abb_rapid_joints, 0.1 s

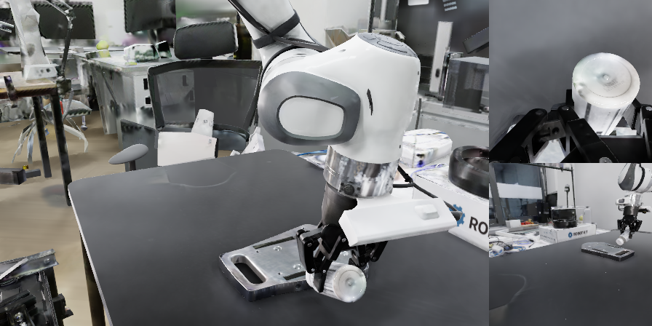R joints -7 26 -6 -126 25 148 -115, 531 -114 66, 3 16 -99, -98 19 1, 49. Camera 140 -528 438, 47 82 -33, 87 -50 0
MoveAbsJ [-7.4,25.6,-6.5,-126.0,25.5,147.5,-114.5], vmax, fine, tool0;
g_MoveTo 49.5;

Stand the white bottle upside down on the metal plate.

MoveAbsJ [12.1,20.5,-19.3,-129.8,-2.0,148.4,-87.6], vmax, fine, tool0;
g_MoveTo 10.3;
